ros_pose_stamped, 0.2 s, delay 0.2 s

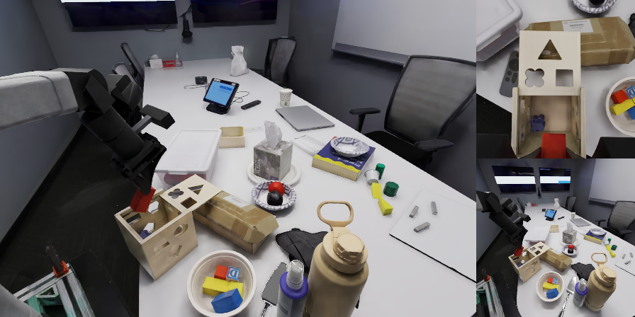R 279 130 230, 40 0 -92, 1 -100 1, 25. Camera 135 -328 561, 60 60 -52, 69 -72 -4
pose: {position: {x: 0.2789, y: 0.1301, z: 0.2304}, orientation: {x: 0.979, y: 0.004, z: 0.205, w: 0.002}}
gripper: {position: 0.0255}

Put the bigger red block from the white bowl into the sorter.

pose: {position: {x: 0.2790, y: 0.1295, z: 0.2074}, orientation: {x: 0.982, y: 0.007, z: 0.187, w: 0.030}}
gripper: {position: 0.0183}
